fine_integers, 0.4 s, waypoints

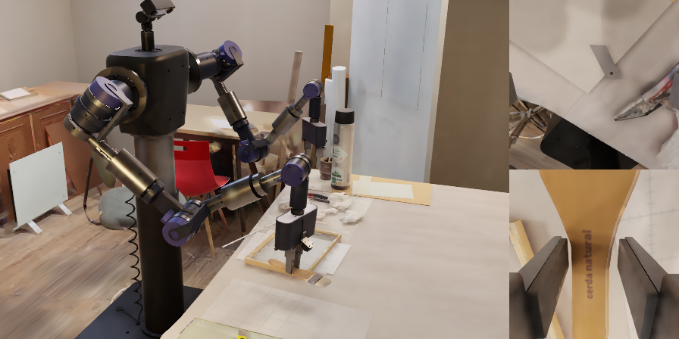R 562 -323 74, -5 -1 -100, -30 -95 3, 28. L 414 460 115, 0 -2 -100, 64 -77 2, 90. Camera 943 -1674 876, -32 88 -34, 94 34 0
56176,-32300,7363,30859,-4769,-783,2827,41388,46015,11525,29366,10616,-112,8987

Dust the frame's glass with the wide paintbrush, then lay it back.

58442,-34667,3024,30716,-6729,92,0,41386,46060,11524,29376,10621,-108,8985
